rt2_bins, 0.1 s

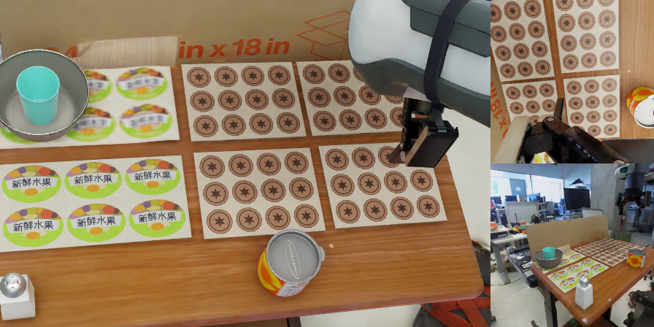R 537 -123 184, 1 1 -100, -100 0 -1, 87. Camera 159 196 861, 43 -20 -88, -8 -98 19

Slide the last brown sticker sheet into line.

0 128 128 128 128 128 128 1
